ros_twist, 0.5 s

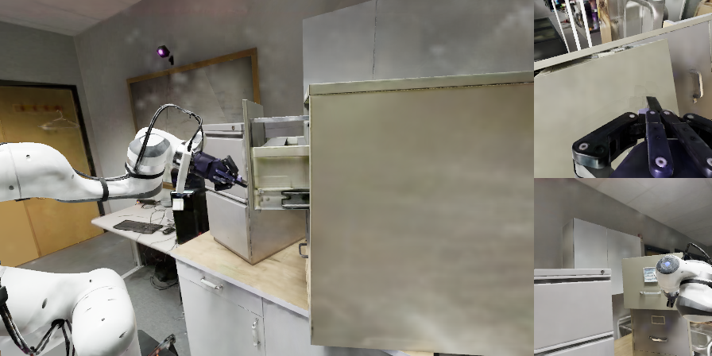R 385 -124 504, 40 -81 -44, 5 50 -87, 0. Camera -176 -584 695, 81 54 -24, 55 -84 -5

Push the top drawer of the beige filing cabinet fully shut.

twist: {linear: {x: 0.019, y: -0.037, z: 0.000}, angular: {x: 0.00, y: 0.00, z: 0.00}}
gripper: {position: 0.000}
